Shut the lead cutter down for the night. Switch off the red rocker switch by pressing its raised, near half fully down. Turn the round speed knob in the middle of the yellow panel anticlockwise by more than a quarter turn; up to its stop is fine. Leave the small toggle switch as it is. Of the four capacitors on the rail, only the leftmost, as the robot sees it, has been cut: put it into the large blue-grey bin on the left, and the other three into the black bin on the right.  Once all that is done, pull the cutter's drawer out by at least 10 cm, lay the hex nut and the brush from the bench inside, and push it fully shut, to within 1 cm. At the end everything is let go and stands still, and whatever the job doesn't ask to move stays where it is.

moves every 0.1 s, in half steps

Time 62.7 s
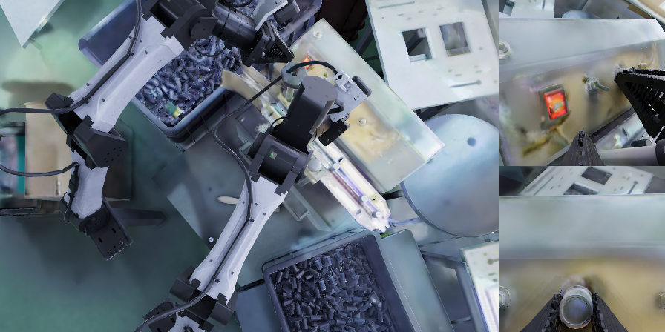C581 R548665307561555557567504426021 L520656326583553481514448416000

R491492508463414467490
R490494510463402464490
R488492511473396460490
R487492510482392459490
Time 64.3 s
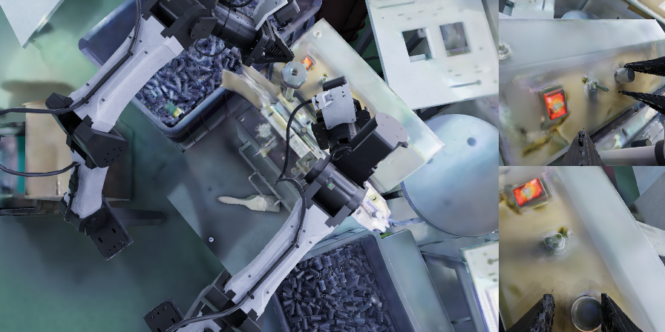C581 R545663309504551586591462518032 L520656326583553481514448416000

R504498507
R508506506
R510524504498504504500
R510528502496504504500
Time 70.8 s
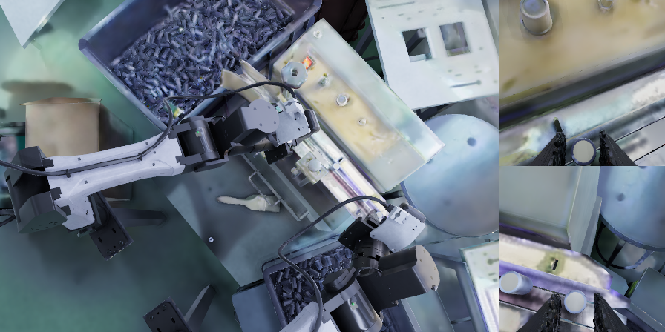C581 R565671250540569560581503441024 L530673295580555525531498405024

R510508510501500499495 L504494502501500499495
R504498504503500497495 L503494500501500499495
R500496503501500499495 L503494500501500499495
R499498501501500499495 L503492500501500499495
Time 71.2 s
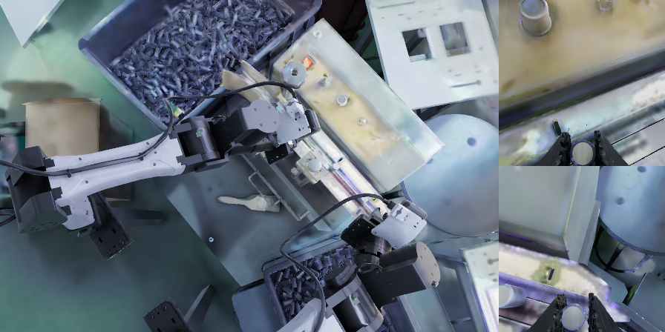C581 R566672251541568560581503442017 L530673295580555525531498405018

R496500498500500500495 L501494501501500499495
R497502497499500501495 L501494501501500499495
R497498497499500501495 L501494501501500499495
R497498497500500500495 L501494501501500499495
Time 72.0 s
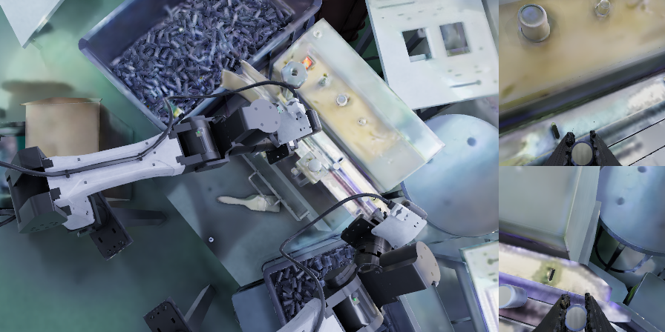C581 R566672251541568560581503442013 L530671294580555524531498405013

R497434497 L500436503
R496456496 L496456504
R496484496497500506500 L489484503
R493510496494500508500 L483516500497500511500
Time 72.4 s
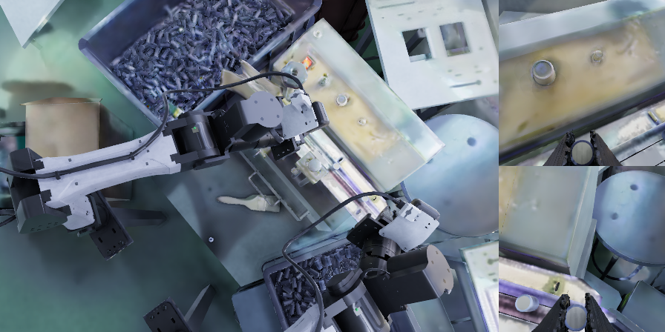C581 R567662252544565562581501442013 L533661295583549525530498405013

R494512494494500508500 L482518501495500513500
R497508497496500507500 L483516500497500511500
R499504499 L484514501497500508500
L487510501498500507500
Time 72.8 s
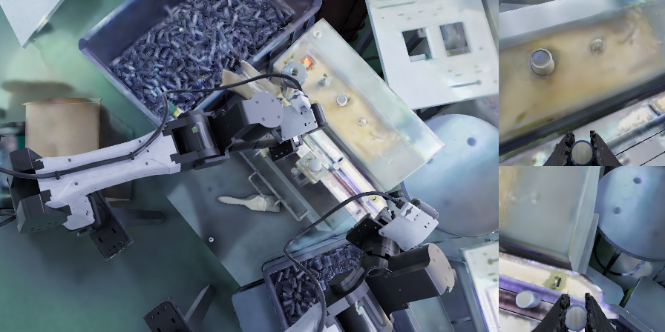C581 R566663251542568561581502442013 L532663294581553525530498405013

R497504497 L490504501
L493502498
L497496500
L499494501
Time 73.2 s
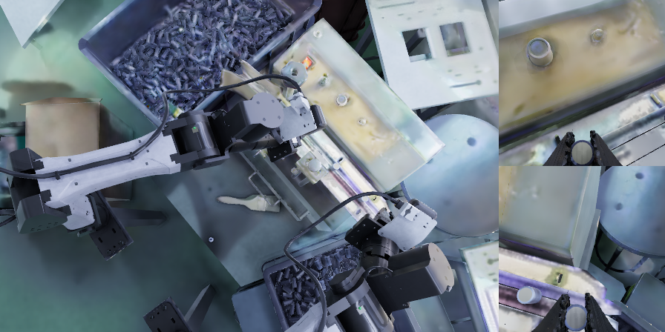C581 R565664251540569560581503442013 L531664294580555524530498405013

L499492501
R503498500 L500492500
L499492501
L499492501
L499492501
L499492501
L500492500
L500494500
R509490478496502493500 L477484514504496502500
R517480454492504486500 L457476527508492506500
R522486418481506483500 L424468545515490513500
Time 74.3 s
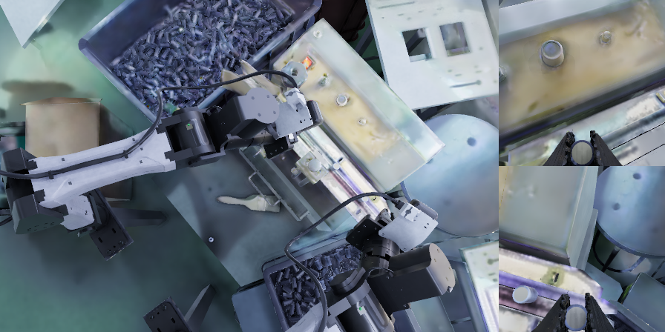C581 R567664250542569559581500442013 L527662297579555527531500405013

R525494385472508480500 L404468556518486519500
R516530366466508491500 L380480568522482529500
R500560364463504502500 L361494575522480537500
R487590377464502515500 L351516579519476546500
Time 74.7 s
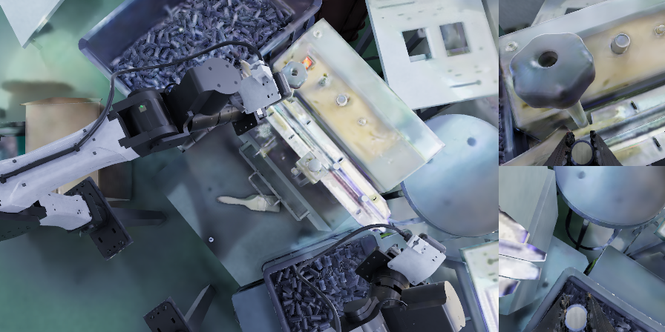C581 R572671231546576545578490438013 L510652309572556541540514409013

R478610385466500522500 L347532583514476553500
R474622392468500528500 L350558583509476558500
R473632393468498530500 L353572583503476561500
R472644396471498533500 L362586582494478561500
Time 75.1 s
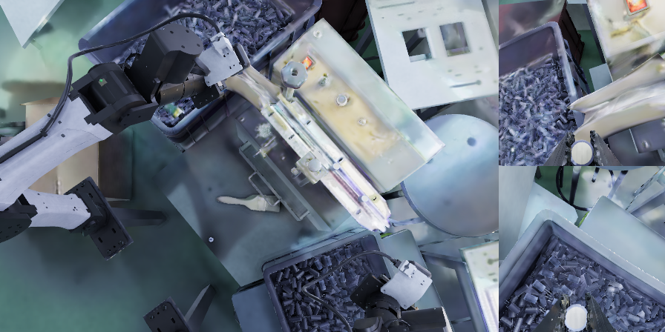C581 R571687215538587533578490438013 L487657324550568553548529417013

R470660396472498538500 L372596581489480561500
R465664397475500540500 L389616581482484559500
R467656399478500538500 L401644581473486559500
R465644406481498532500 L412662576464490552500
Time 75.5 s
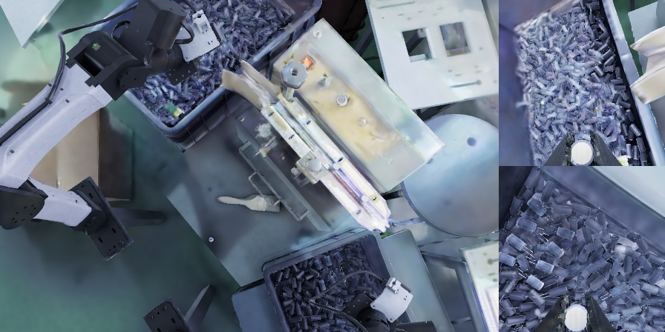C581 R568711199521595522577497437013 L469670339526581552549535421013

R467634410485498528500 L416662572461492543500
R473618434488496520500 L426658571460494530500
R481604457493496513500 L436656567457494522500
R485588478496496504500 L446658563456496509500
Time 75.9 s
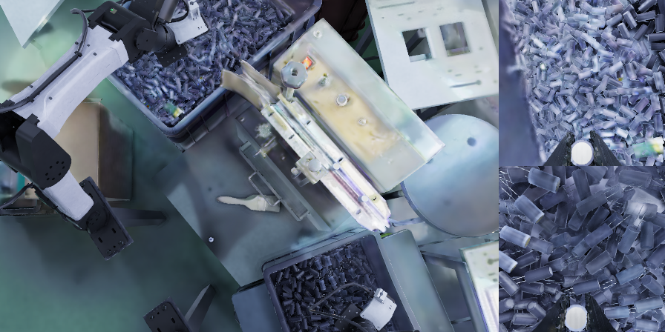C581 R565728190511598516577502436013 L456691355509591541551531420013

R487578490 L454662558455496499500
R489554491 L456666553456496492500
R492534491 L461664554459496484500
R489520491 L468658550464498479500
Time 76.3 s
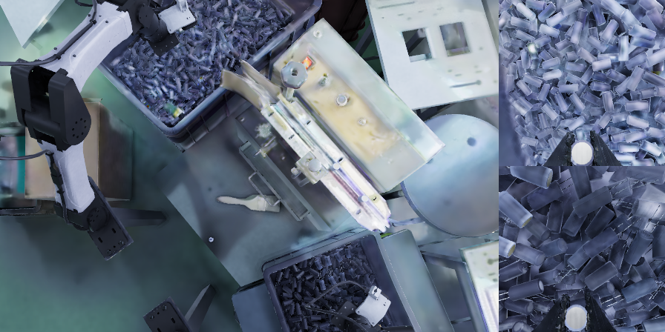C581 R566734190512598516578501437013 L445713367509596525557515419013

R485516493 L473652550471498475500
R480516491498498507516 L489636532479500478500
R478516491498498507516 L505626514483502483500
R480516491498498507509 L516610496488504487500
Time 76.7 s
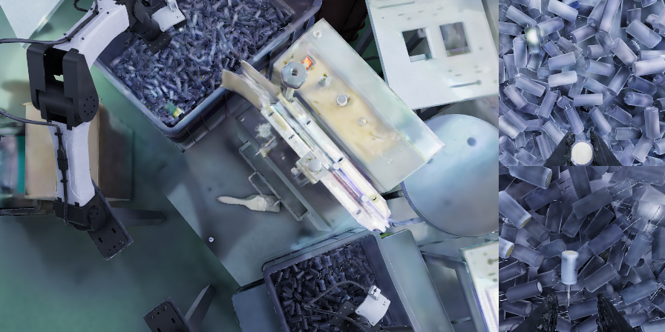C581 R566735190512598516578501437028 L438728375515597519561506421013

R483512491498500507500 L524602491489506488500
R492478494 L522580485489506491500
R494444497 L516568476487504493500
R492406521503500497500 L512560472485504495500
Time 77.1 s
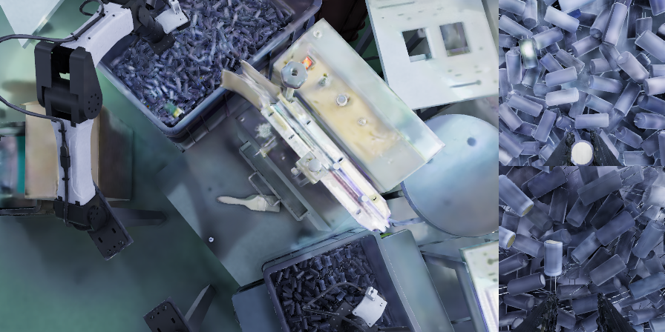C581 R564736189509598515578503437028 L440734377518596521561506421013

R492368544506500492500 L512558469485504495500
R490328576510502482500 L509558466483504497516
R488304603515504475500 L509558466483504497516
R478302621520504472500 L508552468484502498509
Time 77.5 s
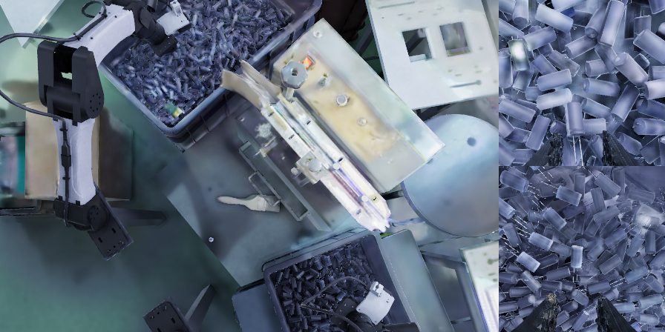C581 R563717197517597518579498439028 L441738376520596518560503420028

R469310621525506474500 L505538473487502498500
R464318615530508477500 L505496482493502498500
R465318617533508477500 L504460493
R465316622540506475500 L503440494
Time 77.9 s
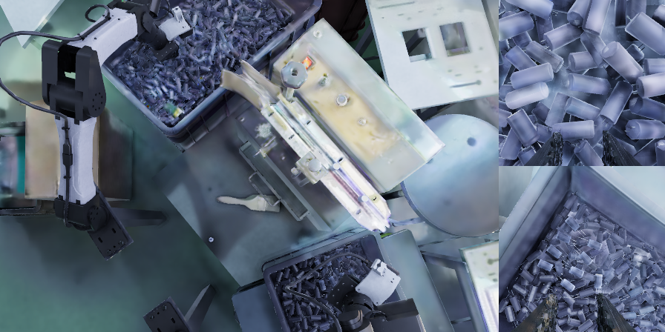C581 R560697212528593525578494438028 L441741374521597514560499420028

R462314628544504474500 L501422499
R463324638549500476500 L503422503
R469330646550496477500 L504424507
R477350647551494481500 L504432507506500500500
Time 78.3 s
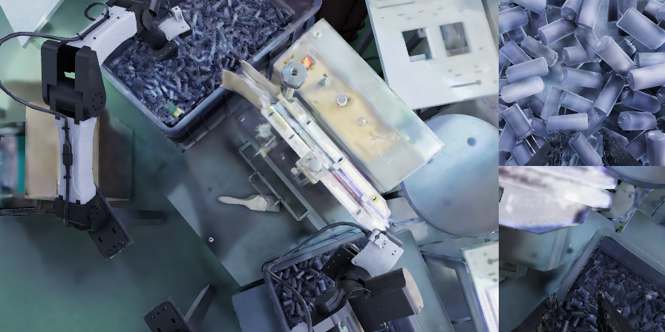C581 R556676234537583542579496439028 L441740373520597511559497420028

R486366641551492481500 L503434509507500502500
R499404615544494485500 L504432510508500500500
R509438594536496488500 L504432513508500500500
R513458565526498492500 L504438513508500500500
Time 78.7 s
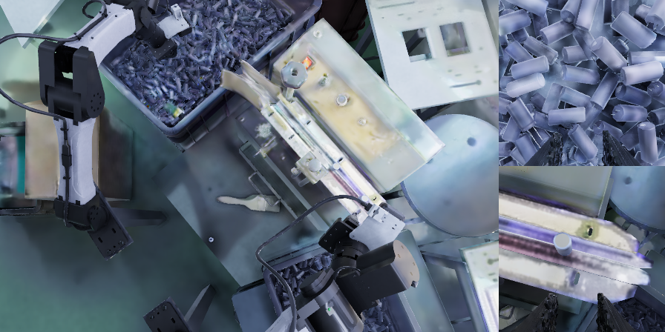C581 R554668248539575554581500441028 L441735373520597512559498420028

R510460548521500493500 L504456510508500500500
R506452538520498492500 L500484503
R504444535520498489500 L496508496
R502446534517496489500 L495518491494498503500
